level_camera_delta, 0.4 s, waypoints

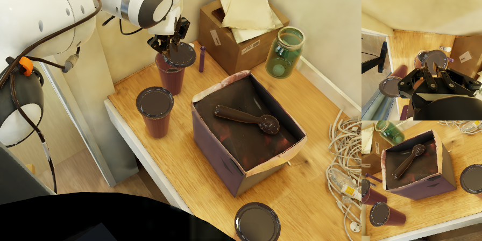R -29 772 682, 5 100 6, 78 -8 63, 25. Camera 958, 0 87 50, 100 0 0

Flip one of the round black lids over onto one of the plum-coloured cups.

R485506482500500496499
